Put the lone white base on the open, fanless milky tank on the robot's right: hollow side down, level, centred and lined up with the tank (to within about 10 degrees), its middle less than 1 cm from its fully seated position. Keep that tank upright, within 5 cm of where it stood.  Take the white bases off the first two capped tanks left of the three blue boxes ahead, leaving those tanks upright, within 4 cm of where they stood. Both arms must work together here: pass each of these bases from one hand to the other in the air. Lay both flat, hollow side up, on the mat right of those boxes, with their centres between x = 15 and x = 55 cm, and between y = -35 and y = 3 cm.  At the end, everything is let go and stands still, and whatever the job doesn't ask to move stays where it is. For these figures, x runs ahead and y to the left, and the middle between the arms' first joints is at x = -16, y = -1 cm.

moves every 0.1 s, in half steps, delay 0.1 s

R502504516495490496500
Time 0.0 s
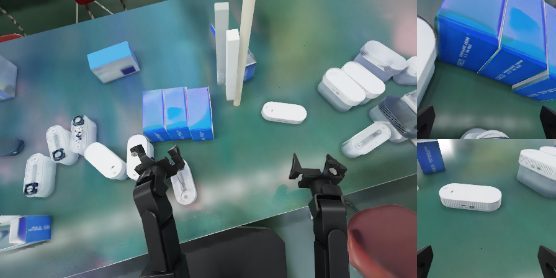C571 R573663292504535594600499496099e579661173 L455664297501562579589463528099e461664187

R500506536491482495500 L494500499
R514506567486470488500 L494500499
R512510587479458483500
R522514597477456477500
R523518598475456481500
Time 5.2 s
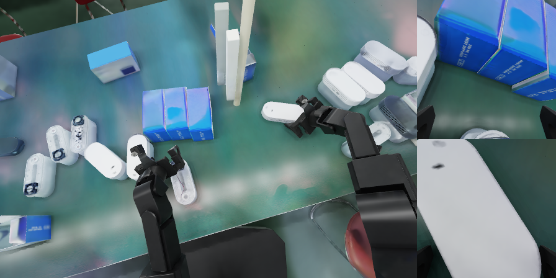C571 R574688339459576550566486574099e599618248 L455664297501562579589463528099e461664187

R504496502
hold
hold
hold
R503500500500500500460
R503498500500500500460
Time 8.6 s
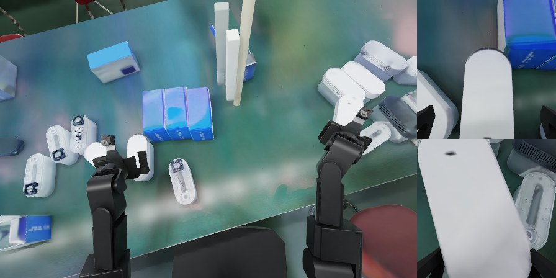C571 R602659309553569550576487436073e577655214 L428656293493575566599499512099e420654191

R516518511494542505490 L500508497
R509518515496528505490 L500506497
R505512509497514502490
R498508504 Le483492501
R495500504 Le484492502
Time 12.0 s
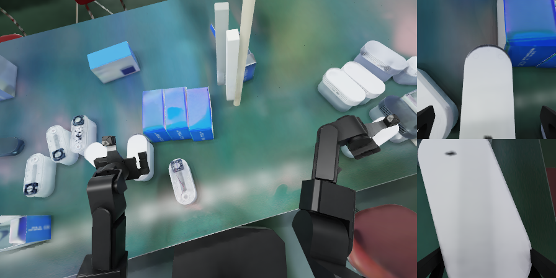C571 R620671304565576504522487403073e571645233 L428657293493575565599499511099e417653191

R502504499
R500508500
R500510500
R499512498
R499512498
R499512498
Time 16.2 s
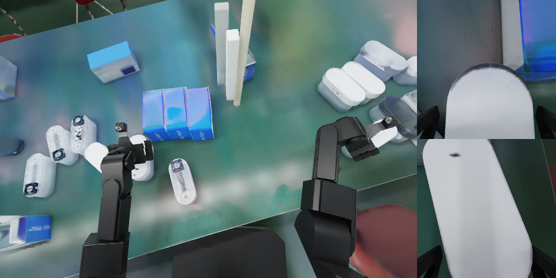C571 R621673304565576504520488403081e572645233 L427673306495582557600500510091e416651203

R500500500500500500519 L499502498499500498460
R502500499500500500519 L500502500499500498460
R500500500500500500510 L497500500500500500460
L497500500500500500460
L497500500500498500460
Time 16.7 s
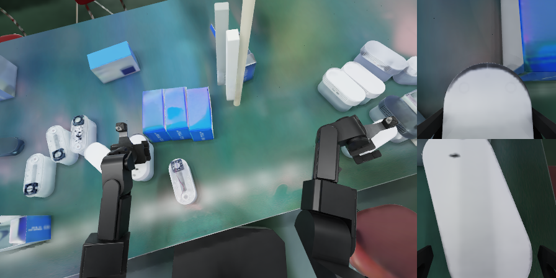C571 R621673304565576504520488403099e572645233 L427673306495582557600500510071e416651203

L499500498500500500460
R497492500500500497500 L502498499
R496482498502500493500 L499494498
R493460501505498484500 L498482501
R486444501510496477500 L500470500
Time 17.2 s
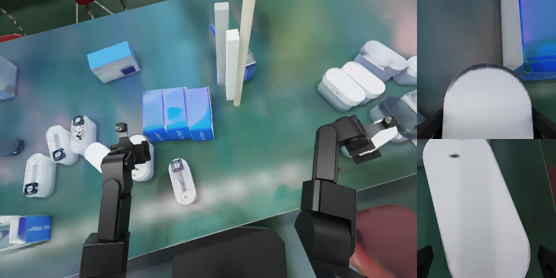C571 R621672304567574504520487403099e572646232 L427673306495582557600500510071e416651203

R468440507514478479500 L498444504507500502490
R453446508517464482500 L498420504515500503490
R435456507522446486500 L502396509528500501490
R423462512524430492500 L499386508536500500490
R428452505525428490500e547536400 L522396506536504487490e494498492
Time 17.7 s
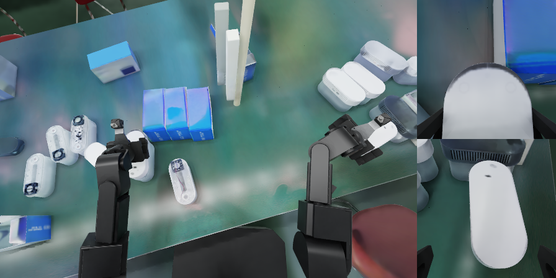C571 R611662306570562534549493413099e573653220 L429661306496577563600498509071e417651204

R443446501525430490500e567520407 L545414503532506476490e509506493
R442438497534438499500 L572438505526510462490
R424446490538446513500 L600458508521512446490
R407450481545456529500 L616472509513514442490
R406450477547464542500 L617470511509518440490
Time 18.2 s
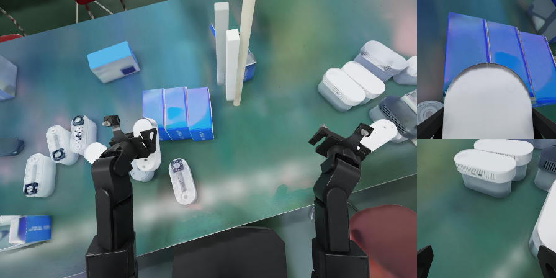C571 R590655308531548582589515457099e582659198 L447646309525559577593462499071e424654204

R402454472539466551500 L608466515503516439490
R397456471530464555500 L607470518496516440490
R387454471520460558500 L610478518491518439490
R387456471510456558500 L610480518491518439490
R386454474501456557500 L607480518486516440490
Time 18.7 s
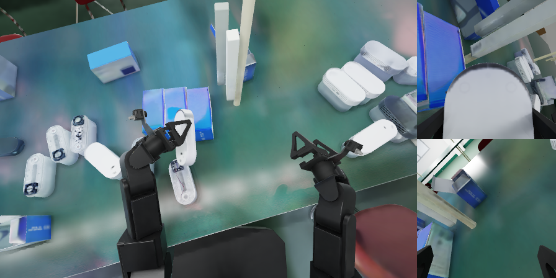C571 R562647302477528593576565500099e577662185 L477639312565533569556419486071e445659209

R386456474497456558500 L608484515479516440490
R386450477491462560500 L603482516479514443490
R391456480482464559500 L596482517480514448490e553492522
R393446486482468559500e450502534 L570490512483510462490e518494517
R404448491479472554500e460498536 L545502506488508481490
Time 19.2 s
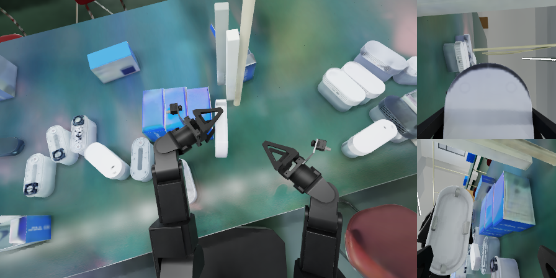C571 R532640293432513572527596508099e566663186 L504633315583503556505400497071e465658215

R426462489485476537500 L518500504495504491490
R448466498492486526500 L510496503e475500507
R471474502498494514500e495498516 L501496502e468500504
R488482507e507498512 L493506498501502507490
R494490505 L486506501
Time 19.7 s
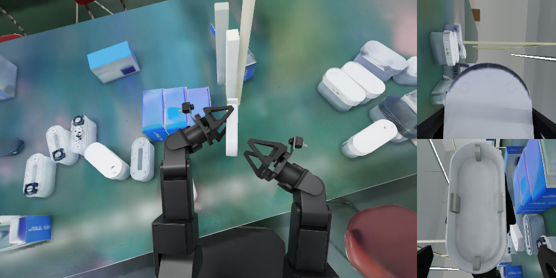C571 R519634291421501561500600499099e561663190 L510632315585498552497400500071e464657217

R503492508 L486504501
R503492508 L488500501
R503490508 L491500502
R505492506
R502496503
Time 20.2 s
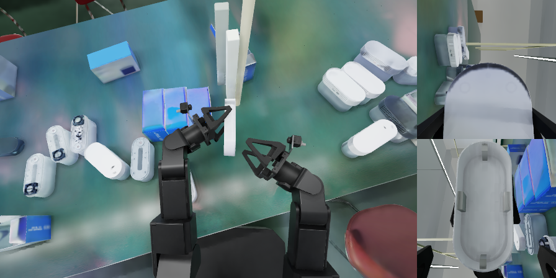C571 R518633291420500561500600500099e561663191 L509633316585500553499400500071e463657217

hold
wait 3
R490500510
R479500519499500498500
R464500533
R450498536497498500500e510492545
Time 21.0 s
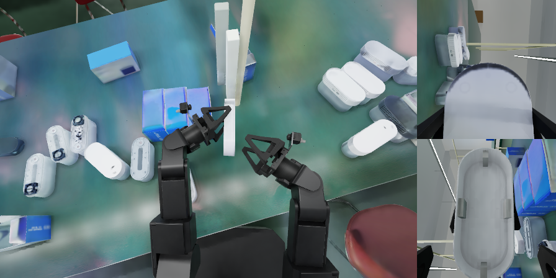C571 R518633294421502562502600500099e561662194 L508633316585500553499400501071e462657217

R449500532497498502495e513492543
R451500518500494500495
R475510514
R479504512e513494517
R484500505e514496515
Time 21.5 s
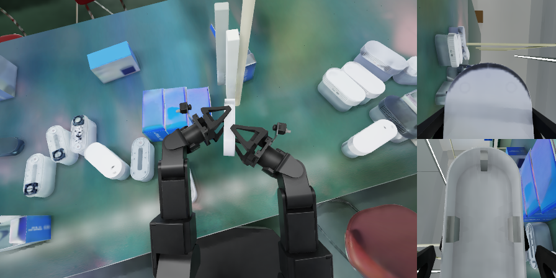C571 R509633301422502562502600499094e562661202 L508633316585500553499400501071e462657217

R490500497
R497502500
hold
R499502498498498501460
R499502498498498501460
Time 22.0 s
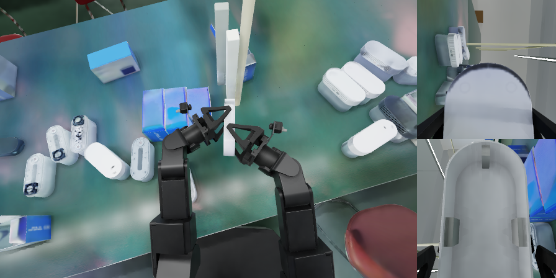C571 R507633301421502561502600499087e564660203 L508633316585500553499400501071e462657217

R500500500500500500460
R500500500500500500460
R500500500500500500460
R500500500500500500460
L500500500500500500526
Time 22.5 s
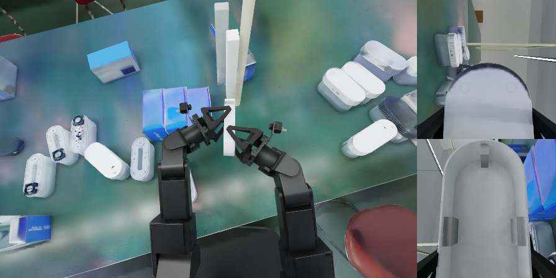C571 R507633301421502561502600498071e564660203 L508633316585500553499400501071e462657217

L500500500500500500526
L500500500500500500523
L500500500500500500505
hold
hold
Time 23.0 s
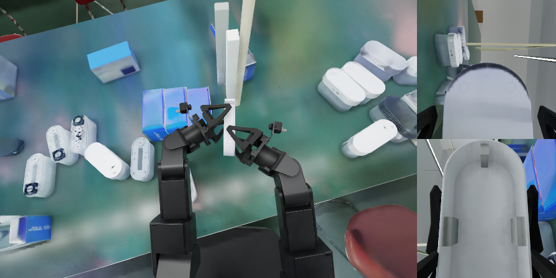C571 R507633301421502561502600498071e565660203 L508633316585500553499400501095e462658216

hold
R516502498499500493490 L482500493500500500505
R534504494502498486490 L466500489500500500505
R548512493505496471490 L435500482499494508500
R552516492507496459490 L416510474497490515500e427508471
R538526493508494451490 L404514468495484529500e411506467
R522536496508494445490 L399522467493480543500
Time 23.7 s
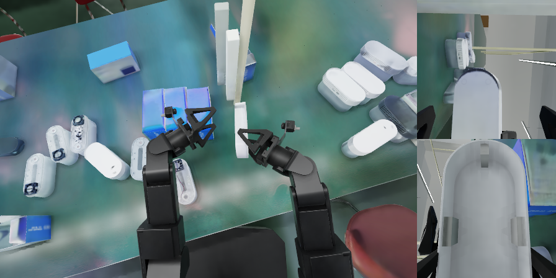C571 R517639301422521559525597498071e577658206 L494635313581508557507400505099e453658214

R509542495507490444490 L411510463494480545500
R508542494507490444490 L412514462491478547500
R512544496507492444490 L409514461492480549500
R509546495506490445490 L411516463491480550500
R509546495506490445490 L412520465490480549500
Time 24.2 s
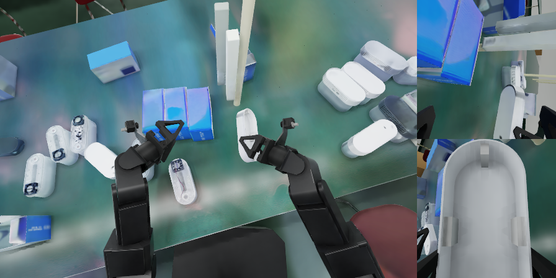C571 R523652301439555557569572505071e592650214 L467642306555546570545413522099e431656208

R512550499506490445490 L413520463490482549500
R513556497504490444490 L412524462487480548500
R517560499503492442490 L413524463487480548500e433466489
R514560499502494448490 L415524465487482548500e439464489
R513564500502494450490 L419530464486482547500
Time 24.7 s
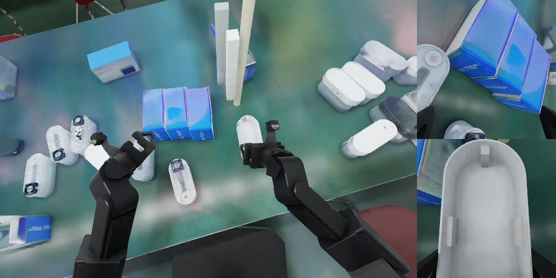C571 R527664301469576557595529513071e597642225 L440647298511570571570444545099e412647206

R510576497499494460490 L410532466485480549500
R512582499500496470490 L410536466483480546500
R509578498500498480490 L409542467481478547500
R499574493497498487490 L406542467480478549500
R498558491497500492490e478524482 L426538474483484536500e485488494
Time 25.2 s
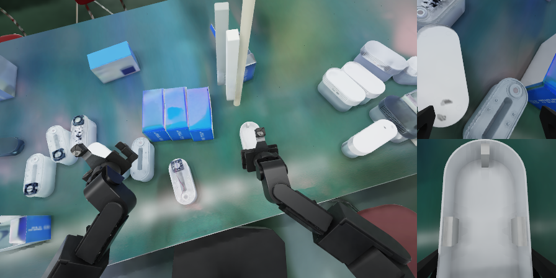C571 R532679302490580559599501516071e596640229 L416653290465572560574482565099e398636205

R486550485e477526480 L442528484486486528500e503506488
R478534484 L472526486493488511500
R484520492 L499528493494498499500
R485512494 L512522496496500495500
R483510491 L512516496e515518493
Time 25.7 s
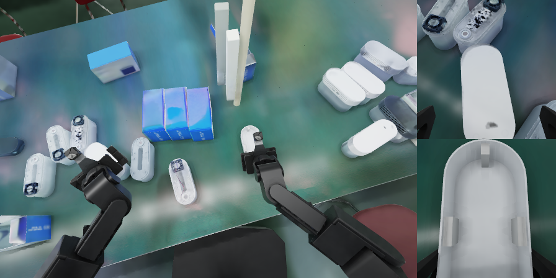C571 R533687302493581558599497516071e594642227 L405655287447567553570500571099e395634204

R481508489 L512514499e515516496
R481506489 L509516495
R481506489 L505512496
R485506491 L503508498
R492502496 L503506500
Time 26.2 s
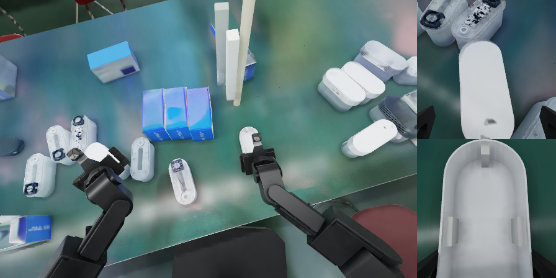C571 R532688301492582557599498517071e594643227 L406656287448568552570499571099e396635204

hold
hold
hold
hold
R499502498500500500530 L492510506494494495500
R499500498500500500530 L483520511490486490500
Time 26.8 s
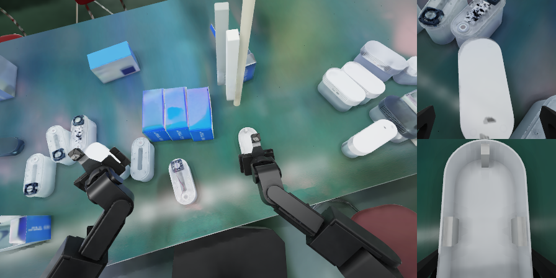C571 R531688301491582557599499517072e593643227 L406658286449569551570500571099e397636204

R499502498500500500526 L474528522491482489500
R500500500500500500506 L472532529494482489500e532522521
L476538521495488494500e536530505
L487540515499494496500
L491534507
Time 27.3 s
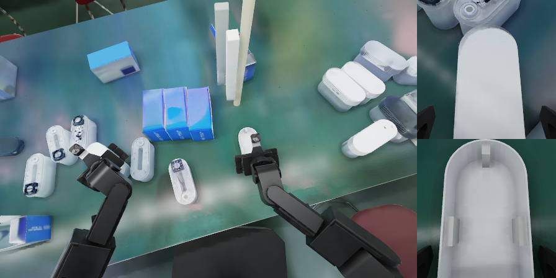C571 R531688301491582557599499517099e593643227 L401667290449576540562500578099e402640206

L493530501
L498526497
L500518500
L498508501
hold
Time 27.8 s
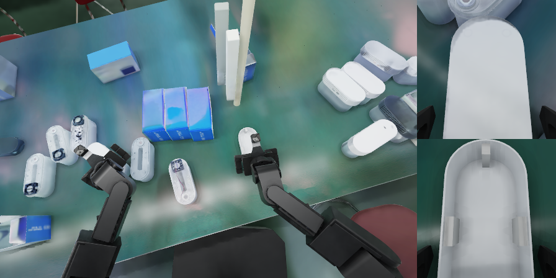C571 R531688301491582557599499517099e593643227 L400672291449576540561500579099e406643205

hold
hold
hold
L500500500500500500460
L500498500500500500460
L500500500500500500460
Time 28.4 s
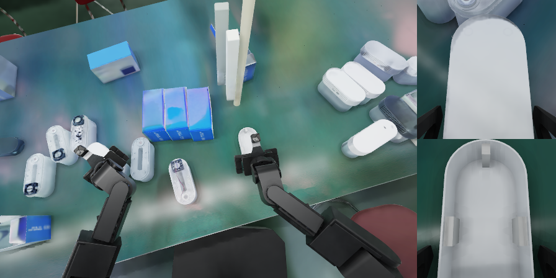C571 R531688301491582557599499517099e593643227 L400673291449577540561500579078e406643205

L498498501500500500460
L500500500500500500460
L498498501500500500460
R502490499506500501500 L500494500
R500482497508500501500 L498488501
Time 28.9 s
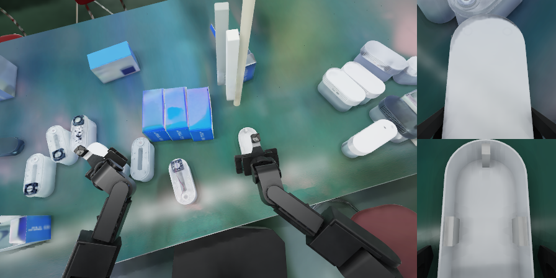C571 R531688301491581557599499517099e593643226 L400673291450577540561500579071e405643205

R504462492517500502500 L500472503
R504442492524498504500 L501458504502502503490
R504428489525498506500 L498432507507512509490
R515422493528500504500 L497406512514522512490
R508420497521500514500 L501386514523532513490
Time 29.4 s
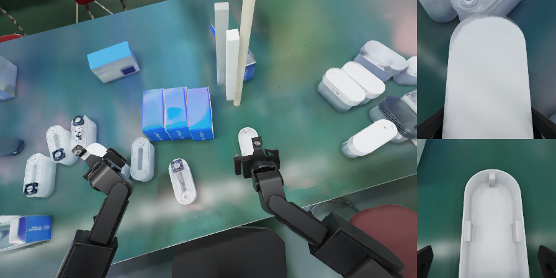C571 R529677299488571570599500517099e595644223 L401668290451577540564500577071e403641205

R503424500512500526500 L513388510524536512490
R501430507500500543500 L548412503524534494490
R500436510493500553500 L575428508521530478490
R507436515492502559500e500522457 L605444512520526464490
R502436516491502560500e488526459 L625460515519524453490
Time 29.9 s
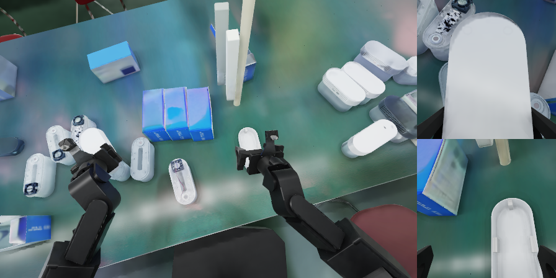C571 R526660300464561571593533518099e598646218 L410649293469571563581485557071e398637201

R498434517488504563500 L639466516520524447490
R485424517492500565500 L632460520521522448490
R491426517492502565500 L626454522521520448490
R494436515488502563500 L626456519519520450490
R491448517487502561500 L625458517519520450490
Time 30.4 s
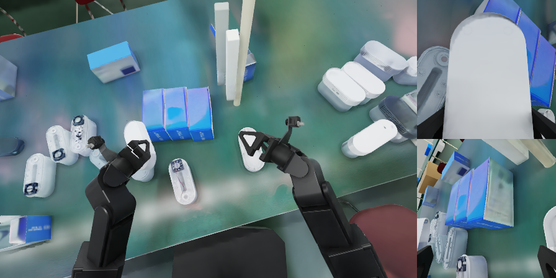C571 R523643303434538564558580512099e591652211 L443646296516567572573443537071e415650202

R492460519487502561500 L625460517518522448490
R493476518485500559500 L622460517518520448490
R495486516484500555500 L617466518515518448490e622534504
R498496514488502540500e445516487 L619474519511518449490e621526503
R499500508492502526500e460510491 L620478521510518447490
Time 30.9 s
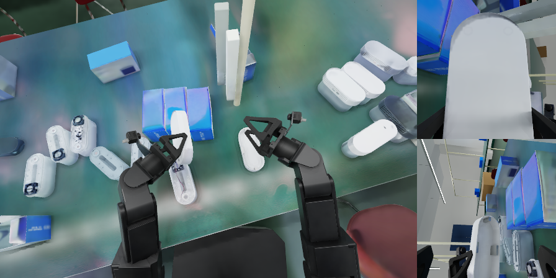C571 R519633307421506561510599503099e578657208 L476638299557539572543411514071e441660202

R501502504495500514500 L616478519510520451490
R504504502 L612482520509520453490
R504502502 L592488517507516459490
R504500502 L573492516504512469490e521498511
R504500502 L537494512503506485490e489498511
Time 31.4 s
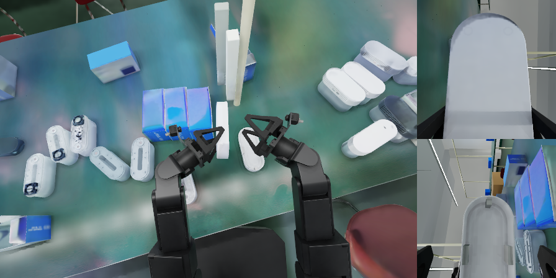C571 R519633307420501561502600501099e573658207 L504633302578503563502400502071e464662201

R504500502 L514504505501504504490
L494498505
L494494505
L492494506
L492494506
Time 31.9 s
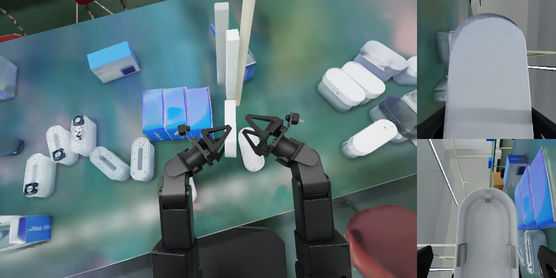C571 R519633307420501561502600500099e573658207 L508633302579499561497400502071e464662201

L494494505
L498496501
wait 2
R489500511
R477500520498498501500
R458500530
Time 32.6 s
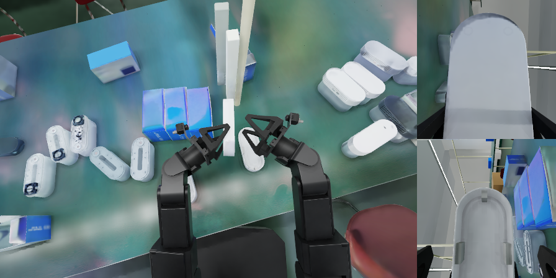C571 R519634308421502561501600499099e573658208 L507633303579500561499400501070e463662202

R447488539500496500500
R443492531502494499495e484484548
R456496529500496497495e492484539
R468502517
R474496515
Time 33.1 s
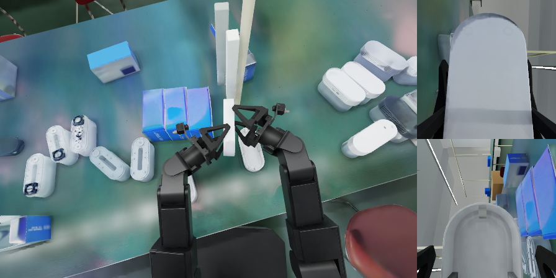C571 R511634316420502559502600498094e570656216 L507633303579500561499400501070e463662202

R478494507
R482492503
R488492501
R490490500
R490490500
R490490500
R490492500
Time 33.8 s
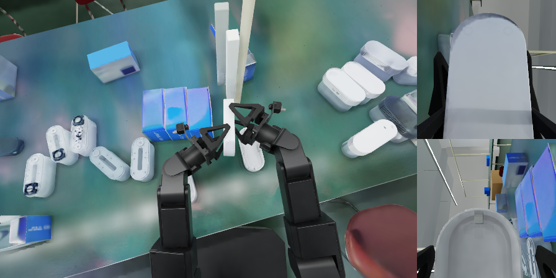C571 R509634317419503559501600498094e569655218 L507633303579500561499400501070e463662202

R494494499
hold
hold
hold
R500500500500500500460
R500500500500500500460
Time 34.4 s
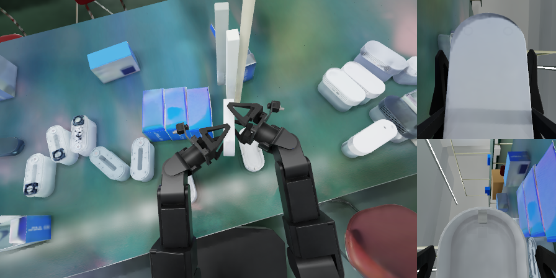C571 R508634317419502559501600498087e568655218 L507633303579500561499400501070e463662202

R500500500500500500460
R500500500500500500460
R500500500500500500460
R500500500500500500460
L500498500502500499526
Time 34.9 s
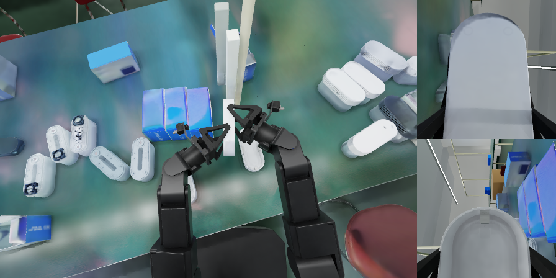C571 R508633317419502559501600498071e568655218 L507633303579500561499400502070e463662202

L500500500502500499526
L500500500500500500523
L500500500500500500505
hold
hold
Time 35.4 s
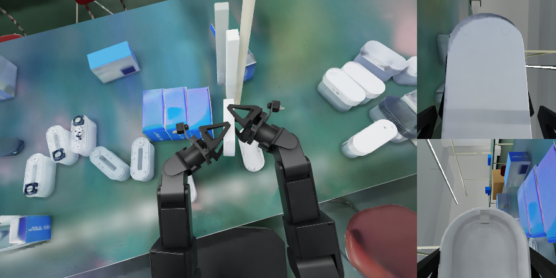C571 R508633317419502559501600499071e569655218 L507633303579500561499400500095e462662202

hold
R516502498501500492490 L482500493500500500505
R534504494502500486490 L463500488500500500505
R559512495505498471490 L436502479e438504479
R586524500507498457490 L415502475e427502471
R592536507507498447490 L406512469499496506500
R580542509509496443490 L411504467
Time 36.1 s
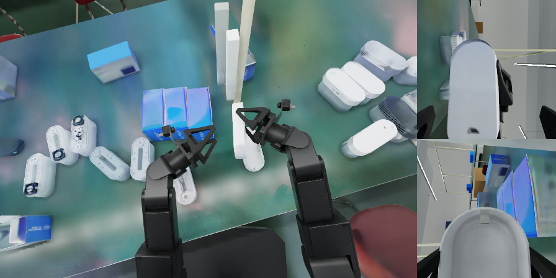C571 R518639316420519557523597499071e579652219 L495632300580499560499400500099e452662200

R572546508506494442490 L416502469
R576554510505494441490 L413504469
R580554512505494441490 L426504474
R583560512503496442490 L443504478
R583562512503498442490 L472502486
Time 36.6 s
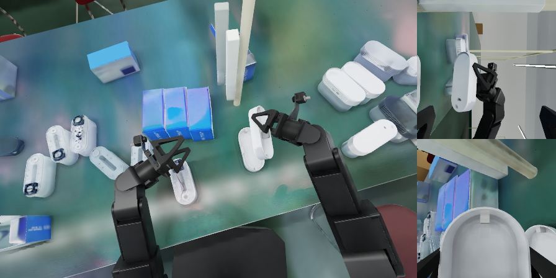C571 R534650318436553555568573508071e597642225 L477633293579499561499400500099e442662193

R581562510502496440490 L487504493
R581560510502496440490 L495502494
R585558512503496442490e533466513 L497504492
R580564509501496446490 L495502494
R576568507501500449490 L495502494
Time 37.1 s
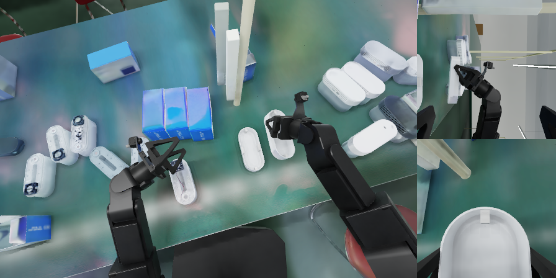C571 R550663321467576556594530514071e606633229 L475633293579500561499400500099e441661192

R561576503501500459490 L496502495
R546582500500500470490 L498502497
R536582497496500478490
R524580492495500486490
R518562494495502491490
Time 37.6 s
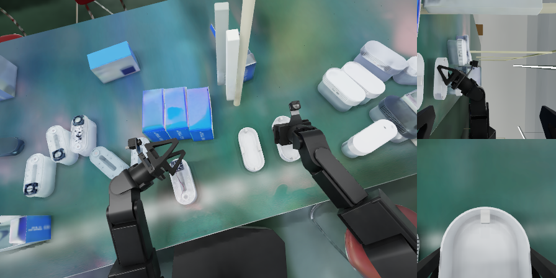C571 R560679323489581558599502516071e607631231 L474633292579500561499400500099e441661191

R505550491495502496490
R501538489
R505532486
R506524488
R504520489
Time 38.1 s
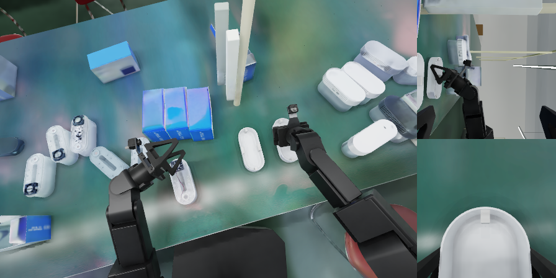C571 R561685324491581558599500515071e605632231 L474633292579500561499400500099e441661191

R501518489
R504518489
R504516489
R504516489
R503514490
R504508495
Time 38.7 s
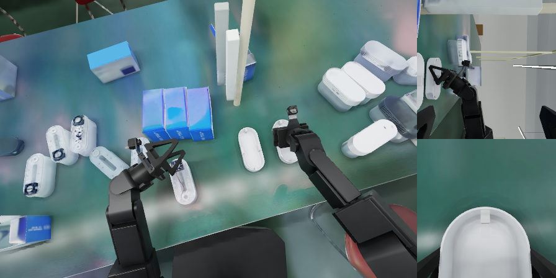C571 R562687323492582557599500515071e605633231 L474633292579500561499400500099e441661191

hold
R502504499
R503504498
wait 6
R502502499500500500530
R502502499500500500530
R502500499500500500526
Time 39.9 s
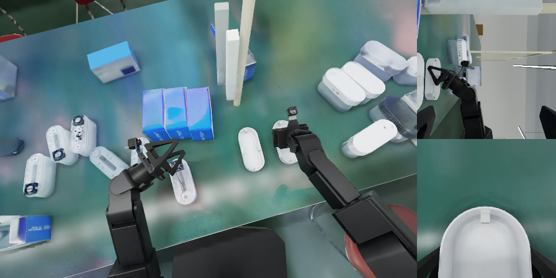C571 R562688322492582557599500515084e605633231 L474633292579500561499400500099e441661191

R499492506502500499506
R498490507
R498490507
R498492504
R498478501508500501500
R500464497514500502500
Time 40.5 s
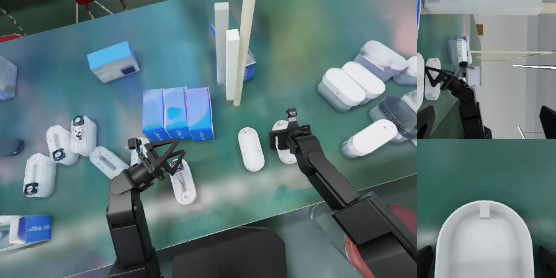C571 R562689322492582557599499515099e605633230 L474633292579500561499400500099e441661191

R494440492522498506500
R507434479524498504500
R515422471524500504500
R510408467524500504500
R503416468518498504500
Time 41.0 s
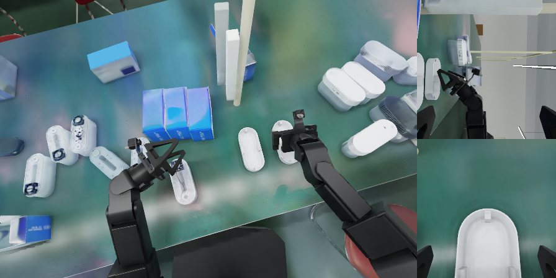C571 R561674319490571570599499515099e611633224 L474633292579500561499400500099e441661191

R500428470515498503500
R502458483508498501500
R503484490
R508498497e500506490
R508498497e500506490
